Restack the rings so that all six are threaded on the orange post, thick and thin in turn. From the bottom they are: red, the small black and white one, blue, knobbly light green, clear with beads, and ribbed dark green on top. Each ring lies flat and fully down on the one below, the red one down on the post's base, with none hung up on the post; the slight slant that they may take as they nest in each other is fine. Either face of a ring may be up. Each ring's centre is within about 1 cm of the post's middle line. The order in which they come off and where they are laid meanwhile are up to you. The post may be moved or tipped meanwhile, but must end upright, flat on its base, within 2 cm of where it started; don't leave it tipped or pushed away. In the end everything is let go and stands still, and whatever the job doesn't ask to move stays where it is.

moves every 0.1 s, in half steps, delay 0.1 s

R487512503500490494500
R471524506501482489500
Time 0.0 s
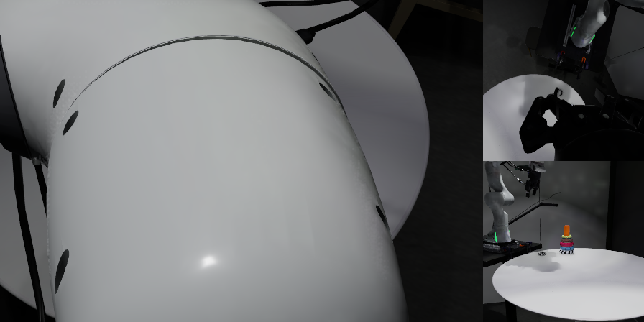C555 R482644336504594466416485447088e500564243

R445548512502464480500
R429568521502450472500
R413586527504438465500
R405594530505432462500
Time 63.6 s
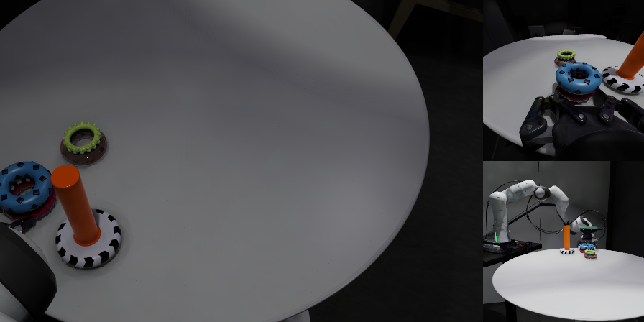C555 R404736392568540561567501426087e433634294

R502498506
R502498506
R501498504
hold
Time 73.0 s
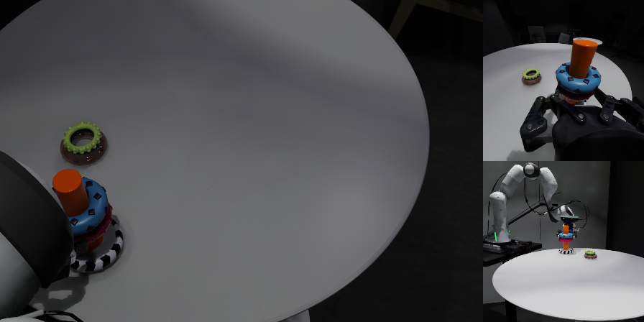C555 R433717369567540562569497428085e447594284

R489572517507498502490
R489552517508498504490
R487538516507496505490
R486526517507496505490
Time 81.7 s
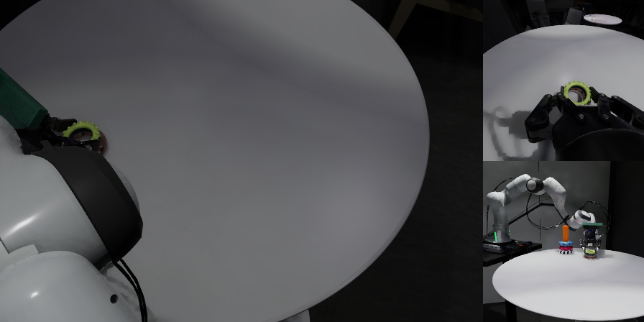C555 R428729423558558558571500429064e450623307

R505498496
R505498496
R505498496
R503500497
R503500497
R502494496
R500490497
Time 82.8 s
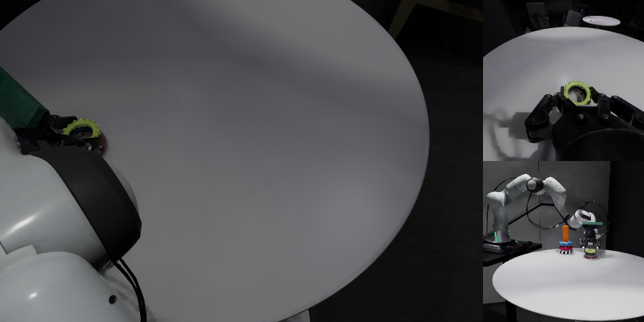C555 R428726423559556558570501428064e450622307

R508396451
R516374429494498500490
R522350411492498499490
R526338397492498499490
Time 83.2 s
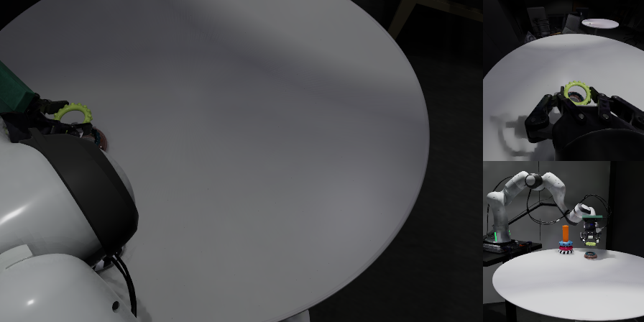C555 R427713421559555559570502428064e452613303

R532344374490498501490
R537356354490498501490
R545394326490498501490
R549426307490498501490
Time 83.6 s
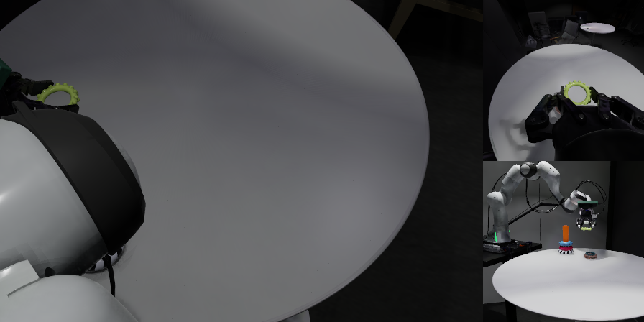C555 R429691410559555560570502428064e457594293

R551464303490500501490
R551488306491500502490
R547500335494500502490
R543502365495502504490
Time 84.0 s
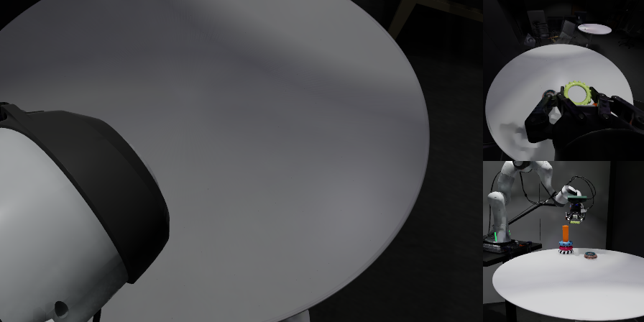C555 R432685387559555559570500429064e464580280

R533498409
R528494443
R520492465
R515494474
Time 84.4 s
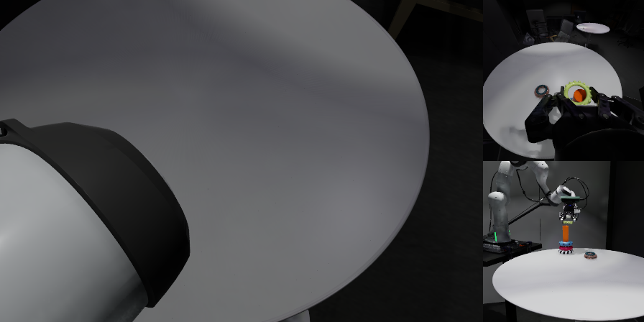C555 R435685376559556559570500429064e467575274

R512494477
R512496477
R509494479
R506494485
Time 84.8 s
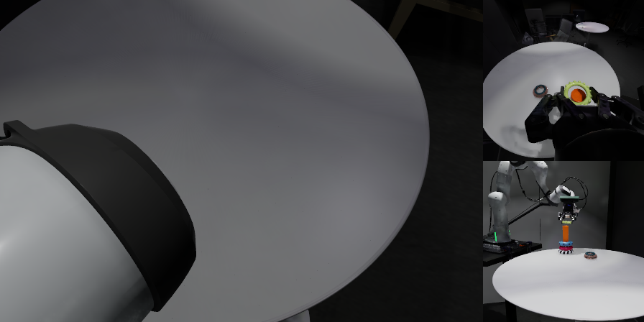C555 R436685374559556558570500428064e468575273

R504496492
R500500497
R500504503
R498506504
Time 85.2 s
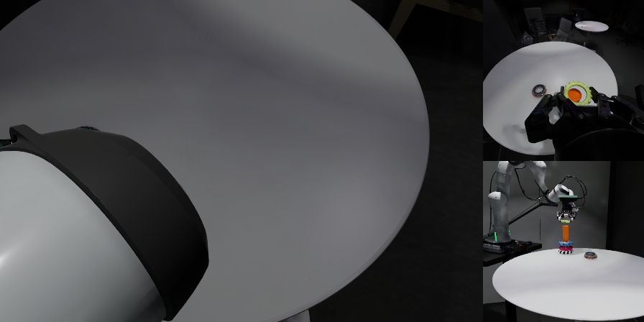C555 R437684372559557557569500428064e470573271

R497506505
R497506505
R497504505
R495504507
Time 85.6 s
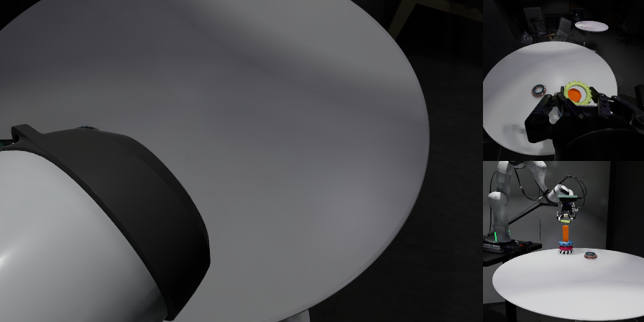C555 R437684372559557557569500428064e470573271

R494504505
R494504505
R502512512
R508518519
R510522518
R506522516
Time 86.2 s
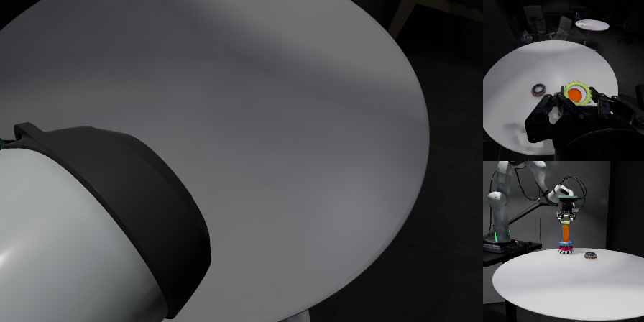C555 R438685373559558557569500428064e470573272

R500520513
R498518513
R496520514
R496520514
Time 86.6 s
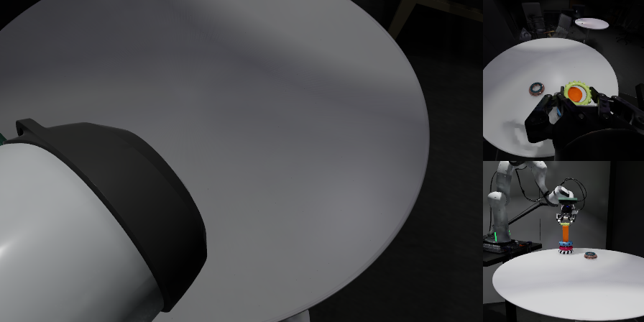C555 R439689373559559555569498428064e469574274

R496526517
R496528517507498499490
R496538519507498499490
R496544519507498499490
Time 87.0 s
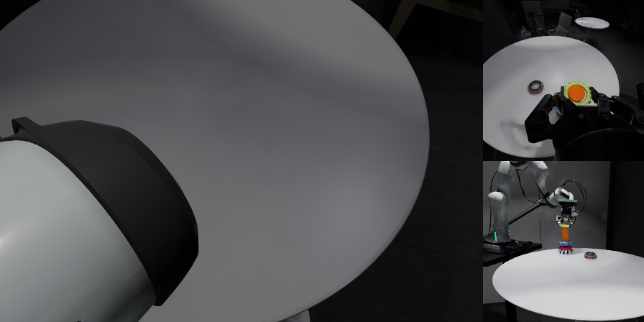C555 R439692372559559555570498428064e468576275

R495556522507500499490
R494564524507500499490
R491576523507500499490
R489586525507498499490
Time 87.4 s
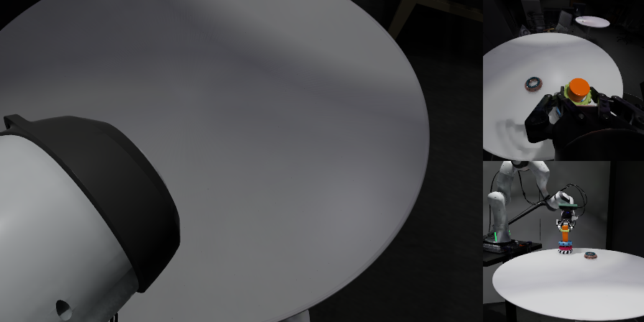C555 R439701373559559555570497428064e464579279

R491580521508498501490
R494572518508498501490
R496550514508500501490
R498530510508500501490
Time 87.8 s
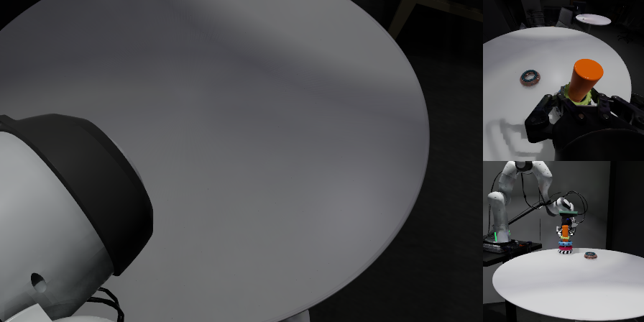C555 R439713373559559555570497428064e460584284

R496512511508498501490
R496502514508498501490
R496498514508498501514
R496498514508498501500
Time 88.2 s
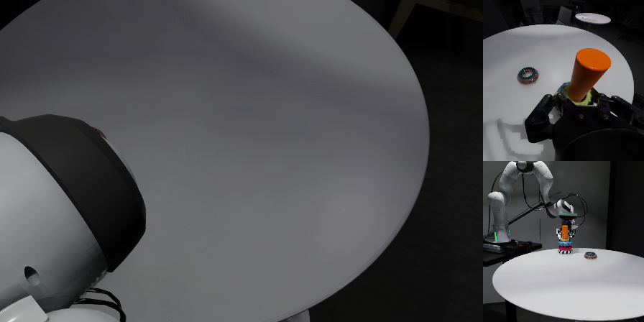C555 R439716372559560554569497428064e459586285

R496496514507498499500
R496496514507498499496
R498498513507498499489
R498500510506498498492
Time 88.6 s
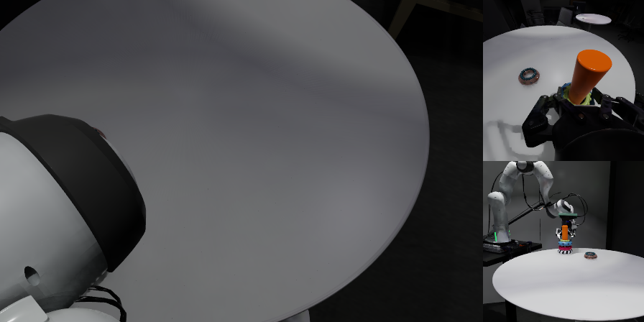C555 R439715373559559556570498428071e459586285

R497500505
R496500501
hold
hold
